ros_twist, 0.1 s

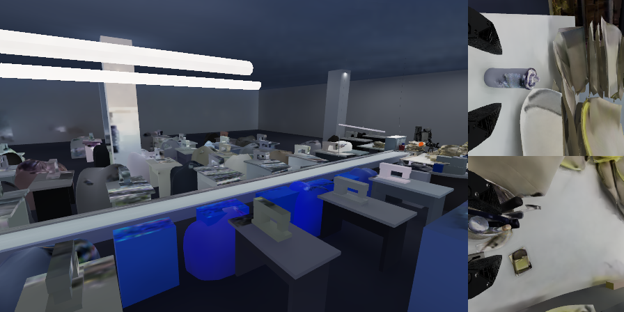R 577 -435 101, 29 -58 -77, -91 -40 -4, 59. L 244 491 78, 95 -6 -30, -6 -100 0, 70. Camera 5517 -7418 1355, -95 23 -21, 23 97 0

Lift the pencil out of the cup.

right_twist: {linear: {x: -0.008, y: -0.002, z: 0.005}, angular: {x: 0.00, y: 0.00, z: 0.00}}
right_gripper: {position: 0.060}
left_twist: {linear: {x: -0.019, y: 0.000, z: 0.020}, angular: {x: 0.00, y: 0.00, z: 0.00}}
left_gripper: {position: 0.070}
